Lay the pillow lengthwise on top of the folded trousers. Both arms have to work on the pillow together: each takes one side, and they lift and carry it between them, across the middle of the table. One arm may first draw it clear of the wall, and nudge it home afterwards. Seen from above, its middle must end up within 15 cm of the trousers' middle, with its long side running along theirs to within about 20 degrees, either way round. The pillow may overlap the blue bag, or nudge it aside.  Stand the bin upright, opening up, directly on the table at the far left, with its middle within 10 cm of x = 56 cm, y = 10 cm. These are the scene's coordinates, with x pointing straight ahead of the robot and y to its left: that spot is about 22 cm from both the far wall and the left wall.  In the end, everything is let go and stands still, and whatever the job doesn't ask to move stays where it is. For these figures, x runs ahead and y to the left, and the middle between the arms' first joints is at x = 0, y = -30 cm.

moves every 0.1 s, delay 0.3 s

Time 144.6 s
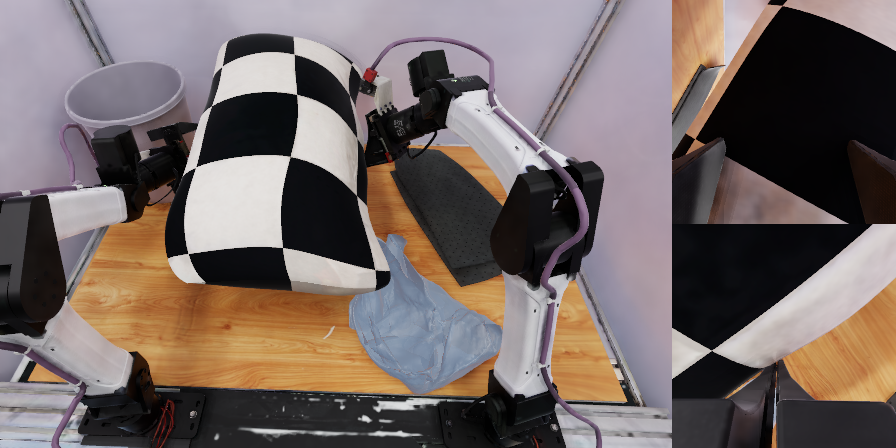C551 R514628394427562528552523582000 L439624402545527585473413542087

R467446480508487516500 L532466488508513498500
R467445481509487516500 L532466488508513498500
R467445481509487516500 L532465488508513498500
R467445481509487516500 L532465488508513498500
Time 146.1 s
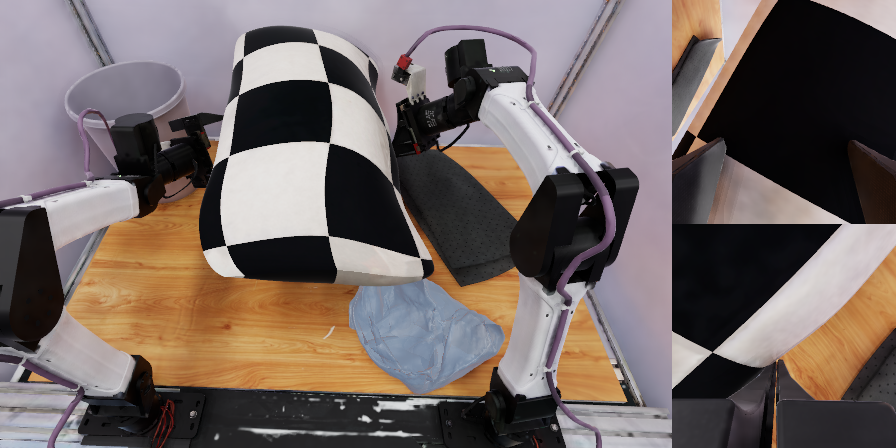C551 R528623395429561535559523577000 L453618399551526582475413543087

R488452478508488519500 L550457484511512497500
R496454476508489520500 L557457484511513497500
R504453477507491521500 L564456482511514497500
R507454479508492521500 L568457482510514496500
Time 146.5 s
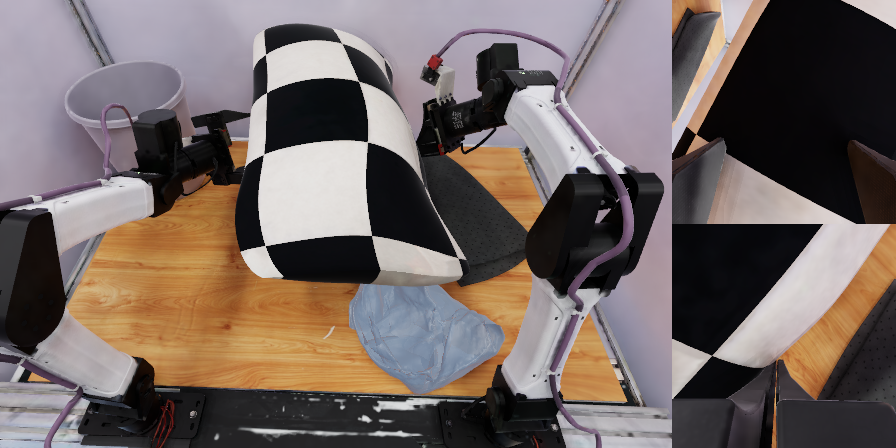C551 R539623396430559539563525574000 L464615398556525579477413544087

R506454480508492521500 L566462484509513496500
R502457479507491520500 L561468487507511495500
R502458478506491520500 L560473489506510495500
R502458478506491520500 L559475490506509495500
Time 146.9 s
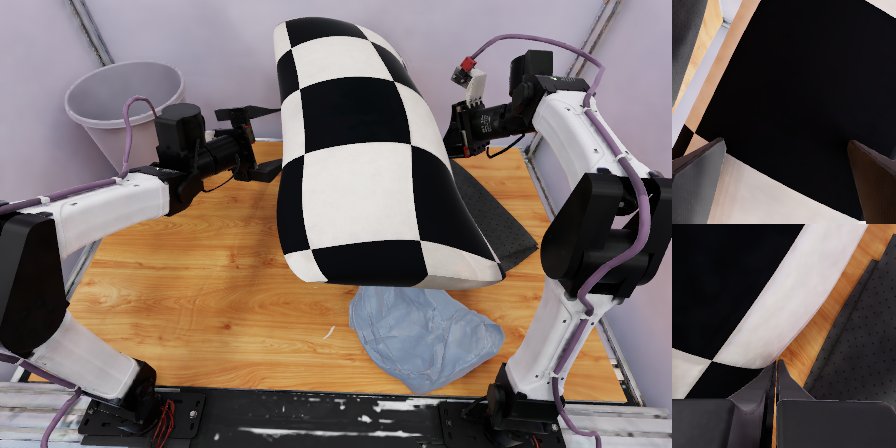C551 R553623396430556545567528569000 L478610394562521575481411541087

R501460477504492521500 L558475490506509495500
R502463479503492521500 L559476490507509495500
R502465481503493521500 L559476489507509495500
R499466483502493521500 L557477489507509495500
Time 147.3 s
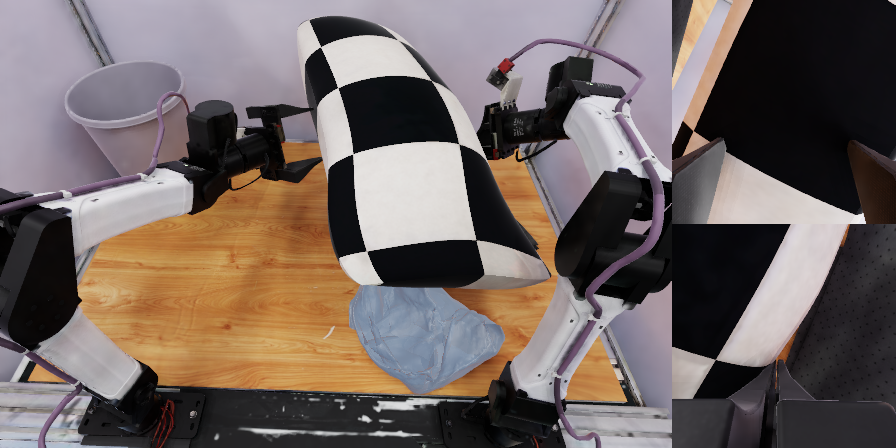C551 R567622396432553551571528565000 L493608392568520571482411542087

R500469487502493521500 L558479489507509494500
R501469489503494521500 L558480488507508493500
R502470490503494521500 L559482488508508493500
R498479489503494521500 L555491488508508493500
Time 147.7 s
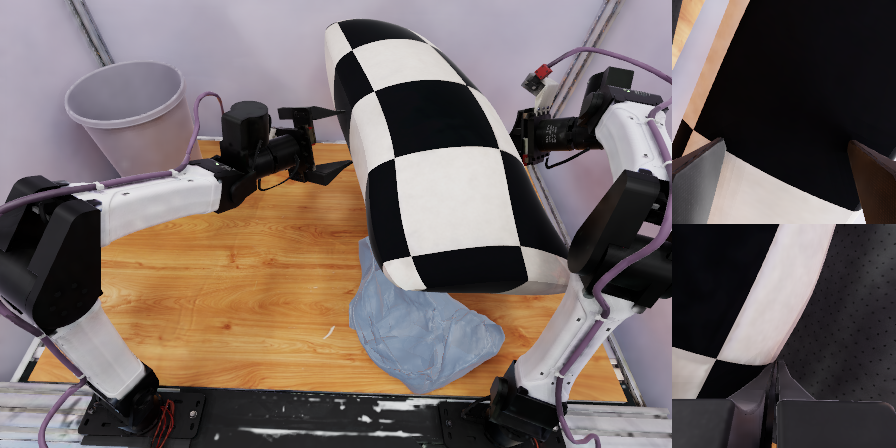C551 R580624394435552556575531559000 L507609390572520566484411543087

R494486491503494520500 L550498490508507492500
R485488491503493520500 L541500492508505492500
R475496491503492520500 L531506494507504493500
R468505492503491521500 L524511494507503493500
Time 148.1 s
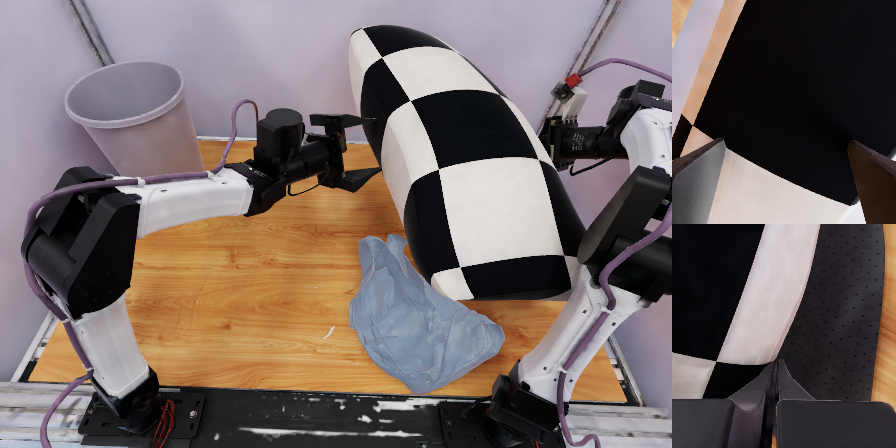C551 R594628395438551560578532553000 L521612388577518561485411544087

R463506492503490521500 L519511493508503494500
R461508493504490520500 L516517492508503493500
R460509494504490519500 L515519491508502492500
R460498494504490519500 L514508490508502492500
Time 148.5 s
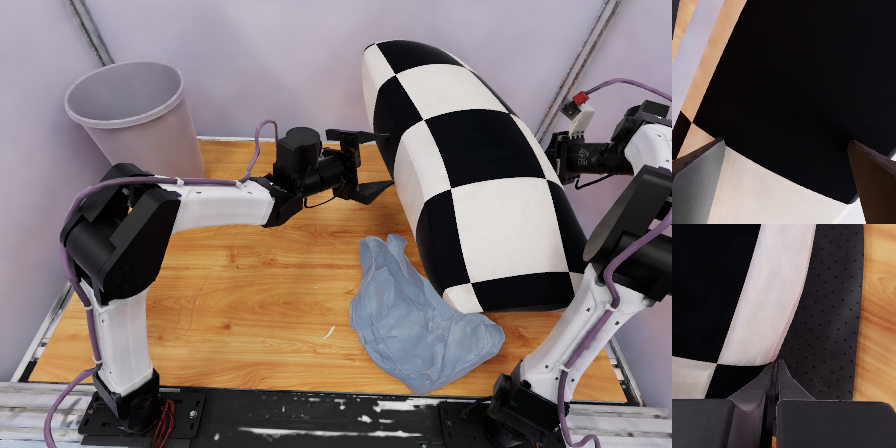C551 R600637394440551561580532551000 L527621388578516560485412544087

R460497494504490518500 L514509490508502491500
R460498494503490517500 L514510490508502491500
R459503492502490518500 L514515490507503493500
R459505491500490518500 L513517490505503495500
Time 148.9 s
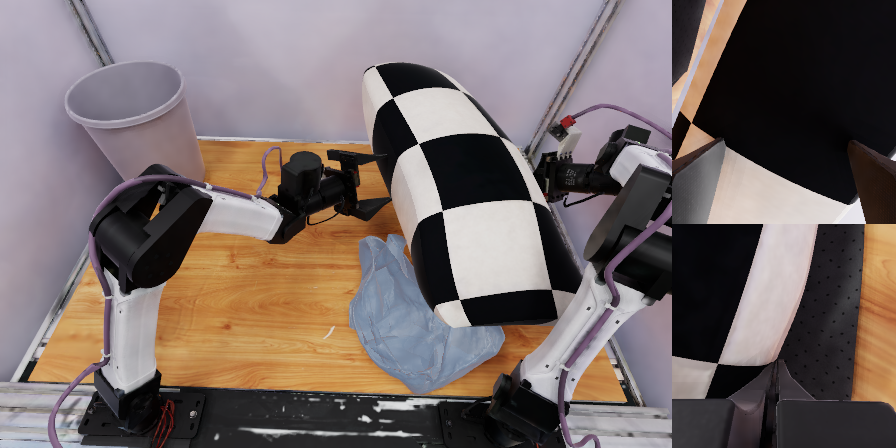C551 R600648394440552562580531551000 L527633388579515560484412544087

R459505490498491519500 L513517490503503497500
R459504489497491519500 L513517489502503498500
R463501489497492517500 L510516491502502500500
R466501490497493516500 L508518493502501501500
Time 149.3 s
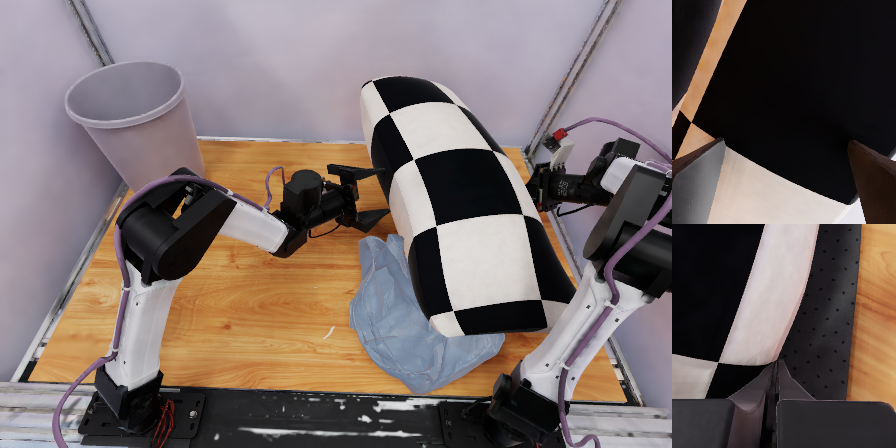C551 R601656395441551562580529552000 L528643388579513560481412543087

R471497490497494514500 L505512496502499502500
R476498491497495512500 L502513499501498503500
R485498492497498509500 L496512503501496503500
R493500494498500507500 L490511507501494503500
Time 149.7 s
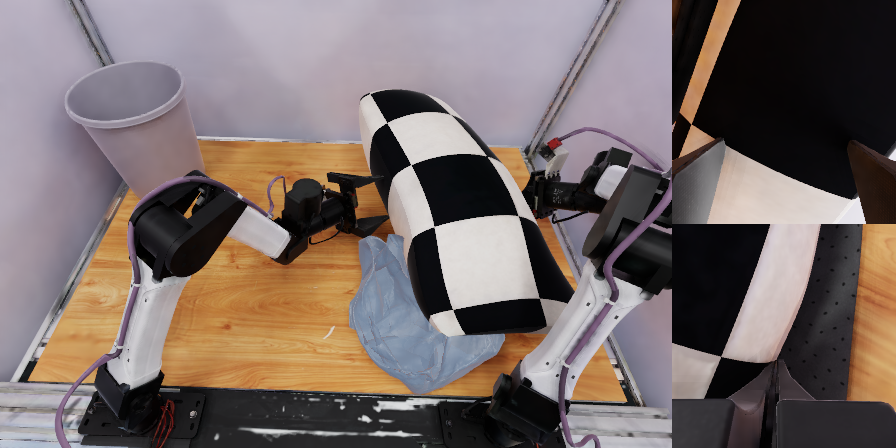C551 R601660395441551562580529552000 L528647388579513560480413544087

R498498495497505507500 L485509506501494503500
R503496496497510507500 L481506505501494503500
R507484497497513507500 L478494505501494503500
R510471499498515506500 L479477505502495502500
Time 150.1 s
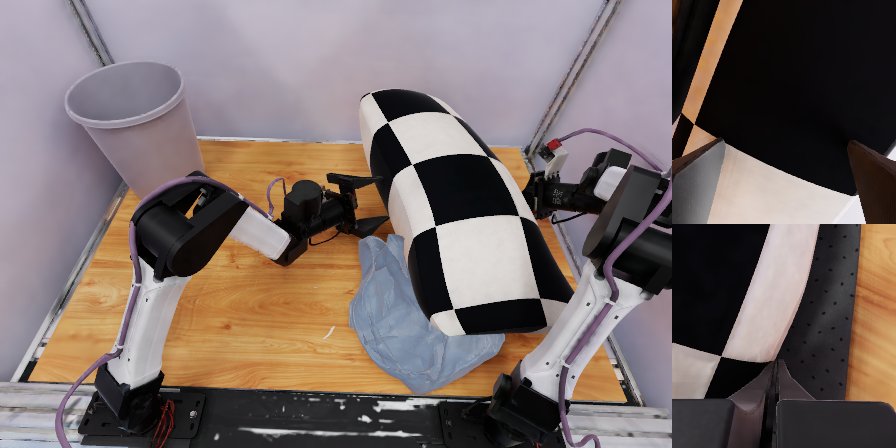C551 R601661395441551563580529552000 L527648388579512560480412544087

R509451500499513504500 L481455509504495501500
R507438500500510502500 L484440511505495500500
R504448498500507501500 L487454511504495501500
R503462498499505502500 L490476510502495502500
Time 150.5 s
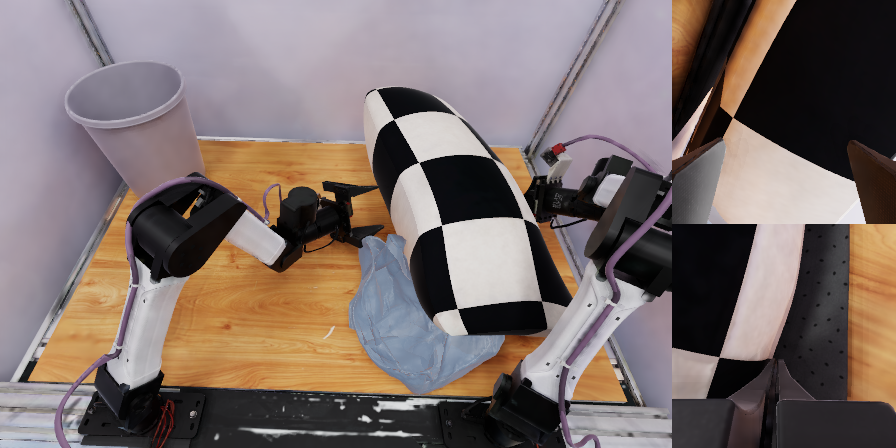C551 R602662395444550566583534544000 L524650385579516560482413547087

R502477496498504502500 L491496511500495504500
R502485496497503502500 L492503512499495504500
R502485497497503501500 L492500512500495504500
R502484498498503501500 L492498512501495503500
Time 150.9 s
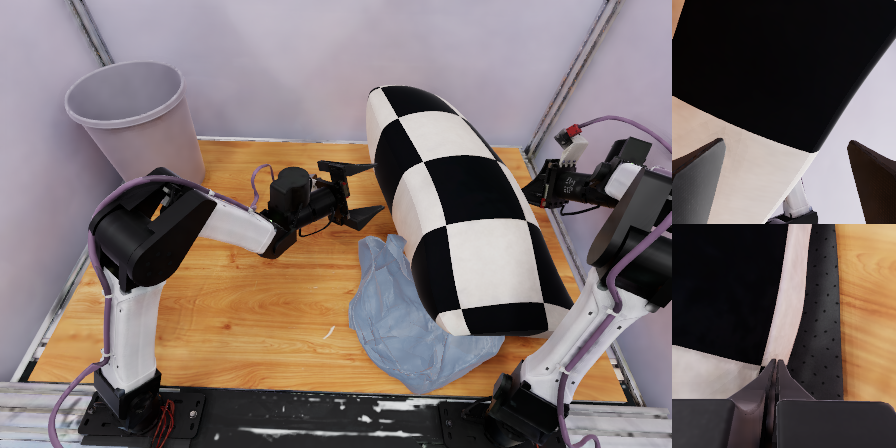C551 R603651396448548570585533541000 L523636385579511560479412543087

R503485498 L492496512502495502500
R503488498 L494492510502496501500
R502491499 L497490507503497500500
R503495500 L499490504502498499500
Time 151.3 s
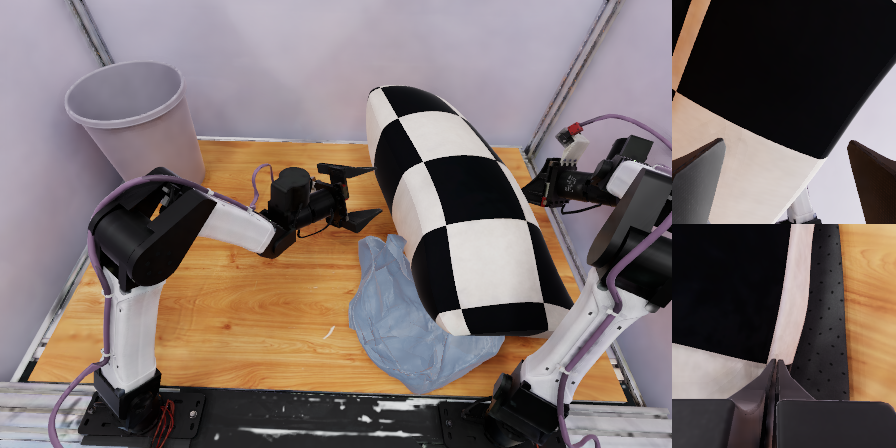C551 R603650395447549569585536539000 L522639386578515560482413545087

R502500500 L500492501
R501502500 L500495500
R501502500 L501497500
R500502501
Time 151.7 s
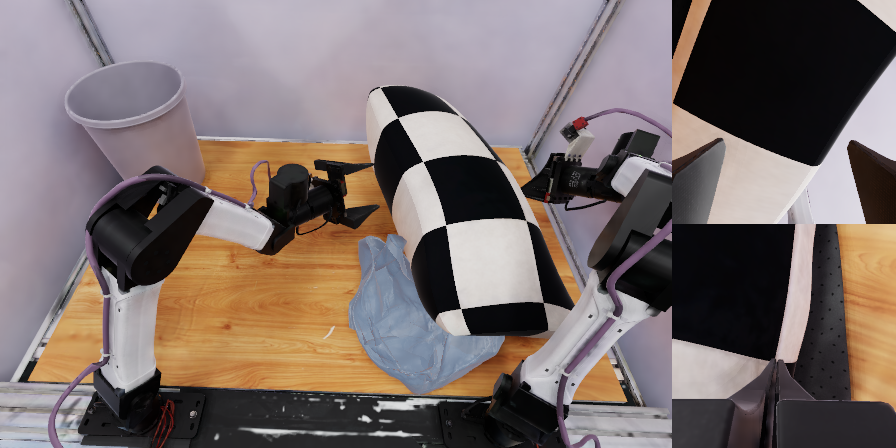C551 R603647395449549570586535538000 L521638388576515563482412543087

R500502501
R500502501
R500502501
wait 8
R501489499500501500500 L493494495
R502476497500502500500 L485488491
R504462495500503500500 L478482485
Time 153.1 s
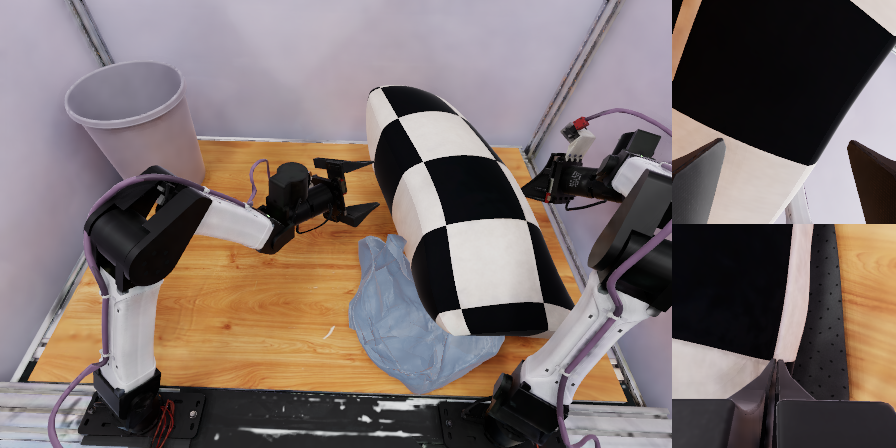C551 R604647395449549571586535538000 L521637388576514563481412543087

R504453493500505500500 L473484483
R503452490499505500500 L473493485
R501457489499505501500 L478504487496501503500
R500466490498504502500 L482514488494501505500
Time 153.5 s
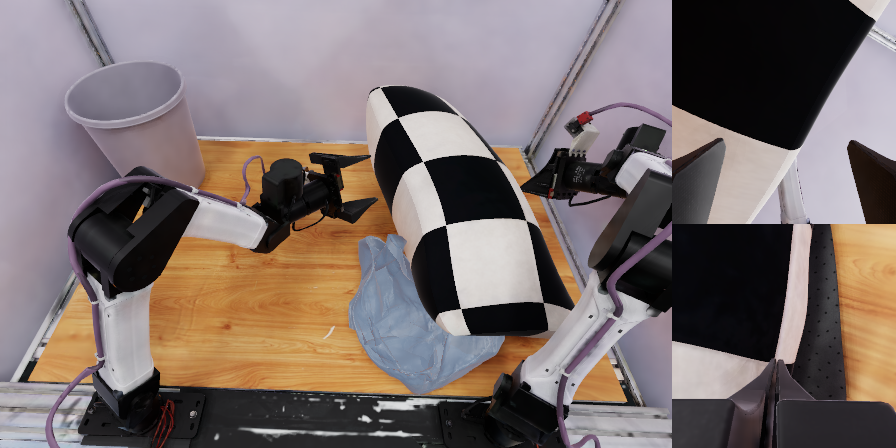C551 R605642395450549571586534537000 L518629386576510564478411540087

R499475490497504502500 L485519488493501505500
R499481490496503502500 L487519489493501505500
R499483491497503502500 L489518491494501505500
R499482492498502501500 L490518492494501505500
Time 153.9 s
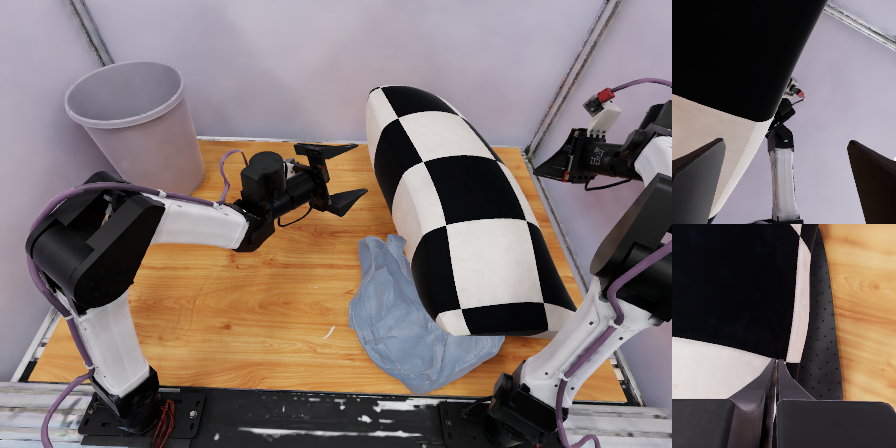C551 R606631395453548574588532535000 L512622384576507565476410537087

R499482492 L490519493494501505500
R499481493 L489520492494501505500
R499481493499502501500 L489519492494501504500
R500483493 L490520492494501504500
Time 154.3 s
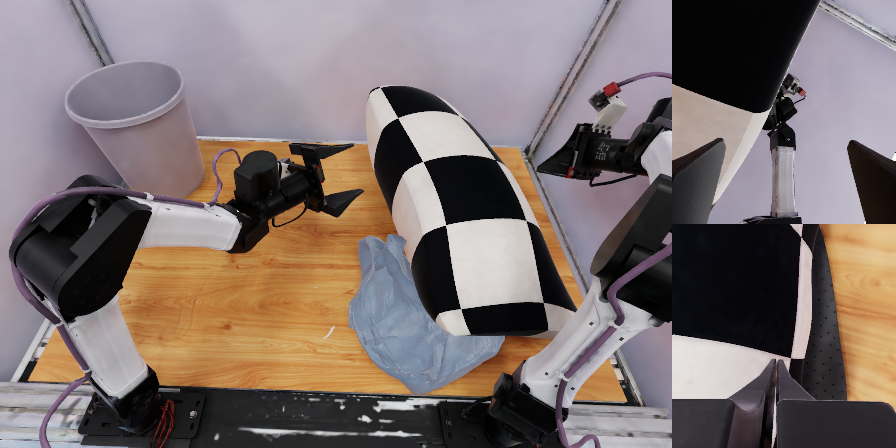C551 R607628394454549574588534533000 L510620382576507565476410537087

R499487493 L492520494494501504500
R499489493 L494521495494501504500
R498491494 L494522496494501505500
R498491494 L494523496494501505500
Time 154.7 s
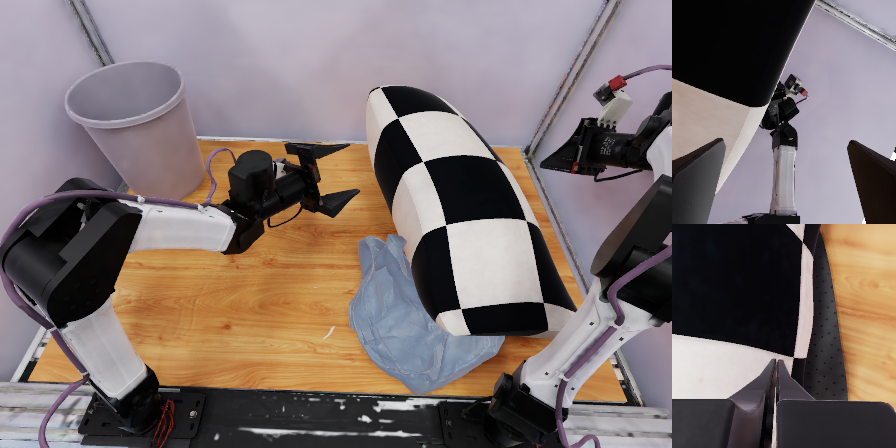C551 R607625394454549574588535532000 L509619381576507565476410537087

R498490495 L495522496494501504500
R498490495 L496519496495501504500
R499491495 L498513497497501503500
R500493497 L500506498
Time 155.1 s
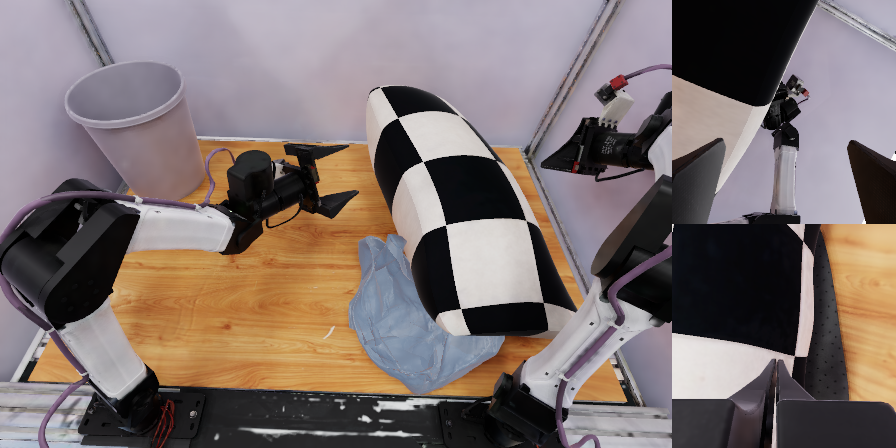C551 R607625393454549574588535532000 L508621381576509565477411539087

R500497498
hold
R500503500
R500503501
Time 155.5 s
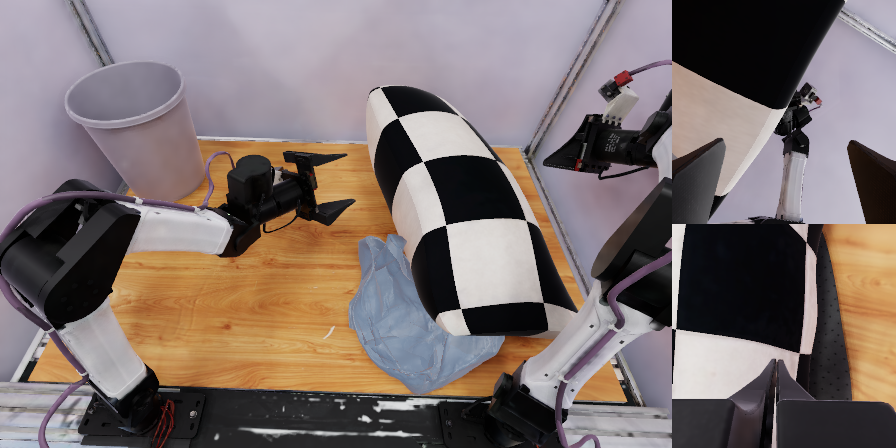C551 R607622392455549574588535531000 L507625380576514564480412543087

R500502501
R500502501
R500502501
R500502501
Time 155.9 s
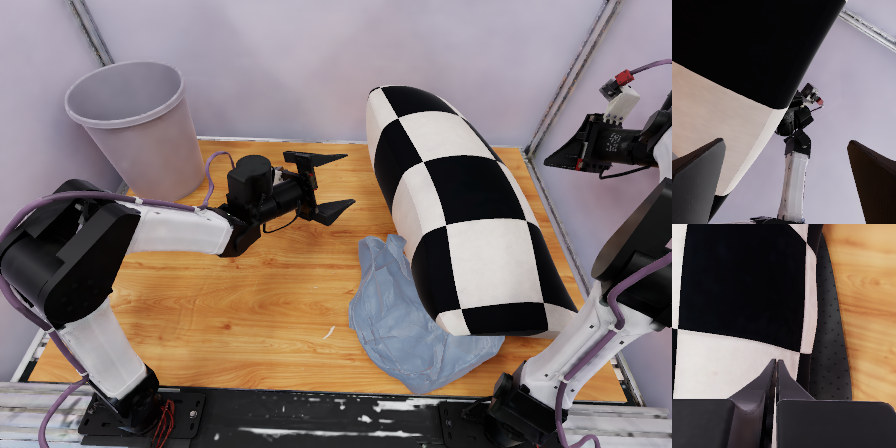C551 R607622392455549574588535531000 L507625380576514564481412543087

R500502501
R500502501
R500502501
R500502501
R500502501
R500502501
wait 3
R500502500500500500540
R500502500500500500540
R500502500500500500540
R501502500500500500540
R500502500500500500540
R500502500500500500532
R500502500500500500510
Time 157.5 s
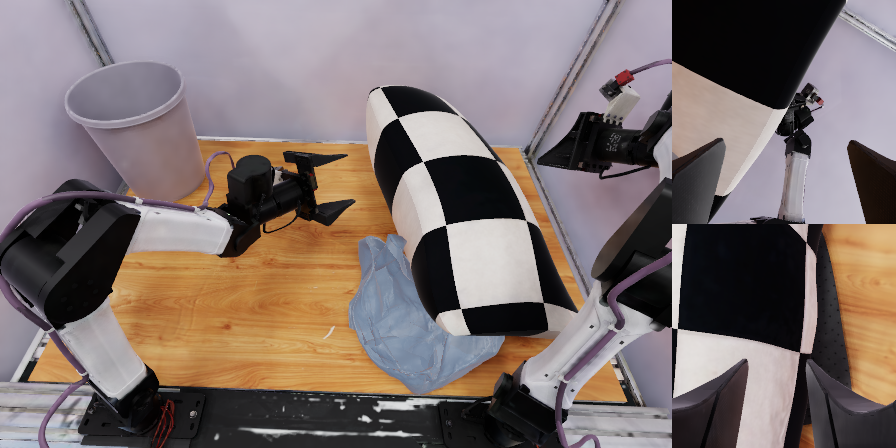C551 R607622392455549574588535531049 L507625380576514564481412543087

R500502500500500500505
hold
hold
R500502500
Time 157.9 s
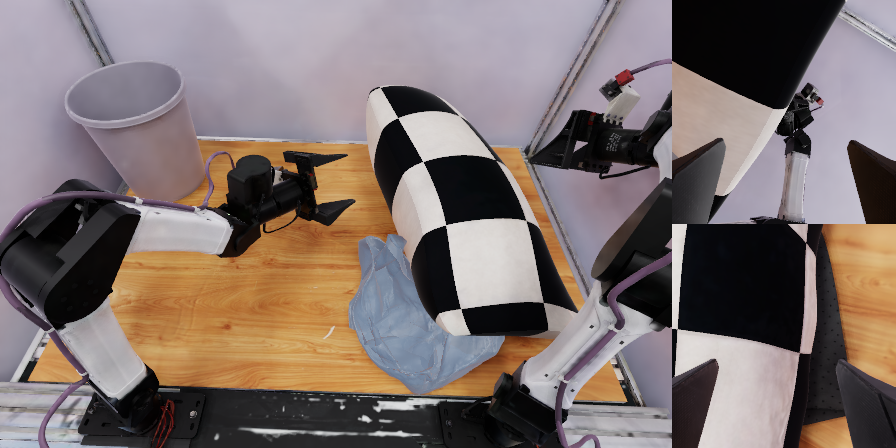C551 R607622392455549575589535531087 L507625380576514564481412542087

R500502499
R499502499
R499502499
R499502499
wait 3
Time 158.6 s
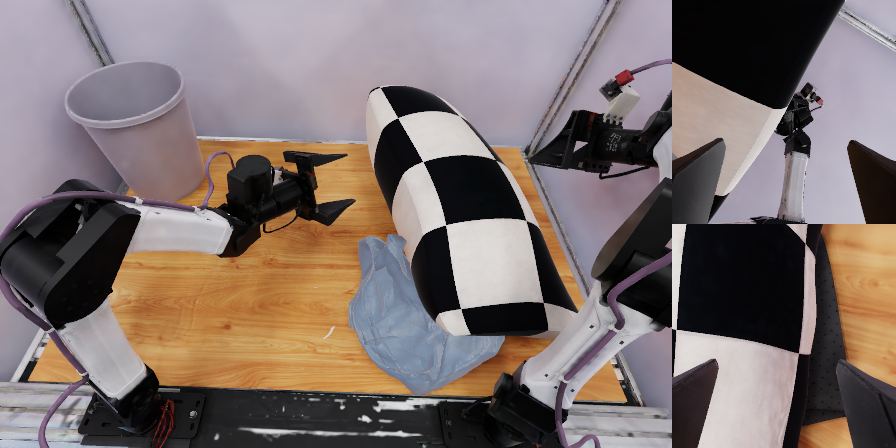C551 R607622392455549575589535531087 L507625380576514564480412542087

hold
hold
hold
hold
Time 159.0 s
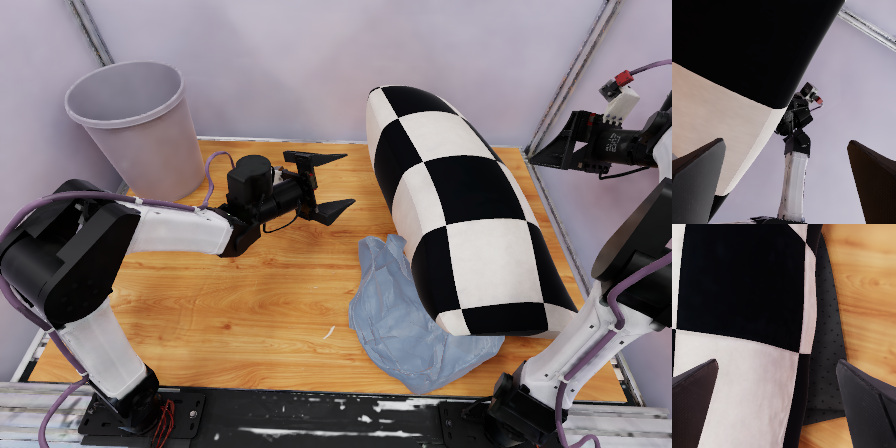C551 R607622392455549575589535531087 L507625380576514564480412542087

hold
hold
hold
hold
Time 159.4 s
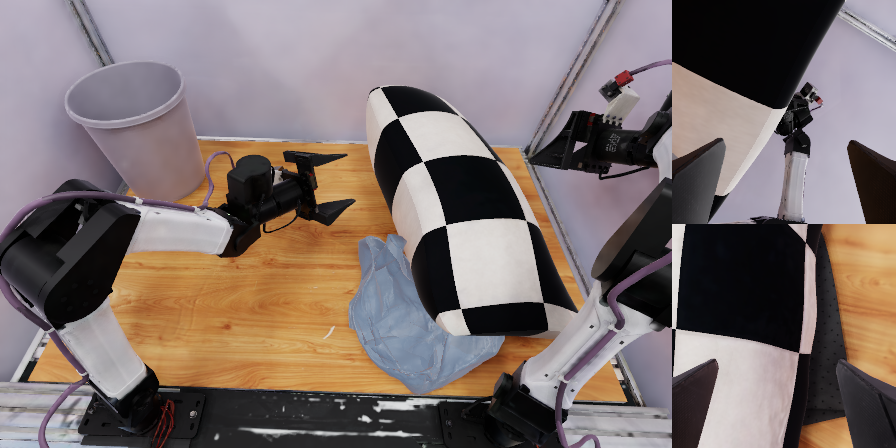C551 R607622392455549575589535531087 L507625380576514564480412542087

hold
hold
hold
hold
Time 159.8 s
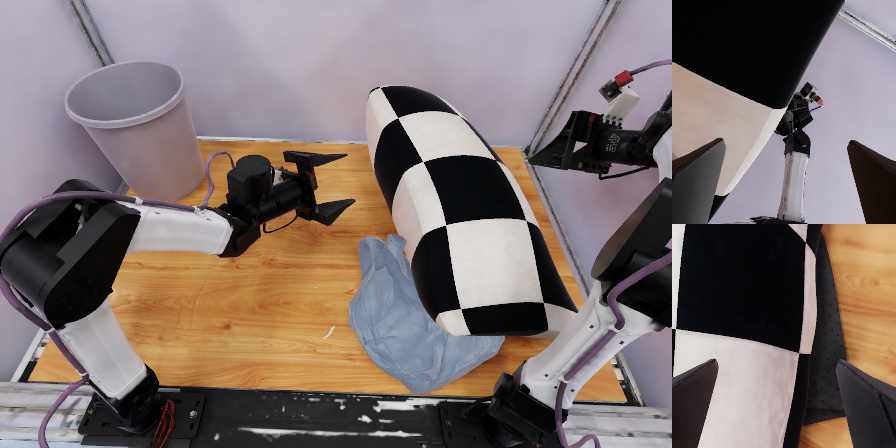C551 R607622392455549575589535531087 L507625380576514564480412542087

done
